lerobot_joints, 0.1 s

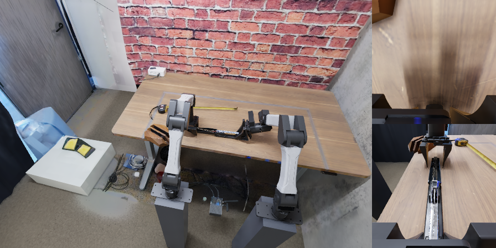R joints 8 130 88 -36 -66 -76, 416 -55 11, -4 92 -40, 100 3 -2, 34. L joints 0 127 98 -63 4 -90, 413 193 14, -4 -7 -100, 100 -1 -4, 56. Camera -404 101 946, 67 13 -73, 19 -98 0
{"right_j1.pos": 7.8, "right_j2.pos": 129.9, "right_j3.pos": 87.6, "right_j4.pos": -35.6, "right_j5.pos": -65.7, "right_j6.pos": -75.5, "right_grip.pos": 46, "left_j1.pos": -0.2, "left_j2.pos": 127.1, "left_j3.pos": 97.9, "left_j4.pos": -62.8, "left_j5.pos": 4.0, "left_j6.pos": -89.9, "left_grip.pos": 76}

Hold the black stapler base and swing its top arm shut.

{"right_j1.pos": 7.8, "right_j2.pos": 129.9, "right_j3.pos": 87.6, "right_j4.pos": -35.6, "right_j5.pos": -65.7, "right_j6.pos": -75.5, "right_grip.pos": 0, "left_j1.pos": -0.2, "left_j2.pos": 127.1, "left_j3.pos": 97.9, "left_j4.pos": -62.8, "left_j5.pos": 4.0, "left_j6.pos": -89.9, "left_grip.pos": 69}
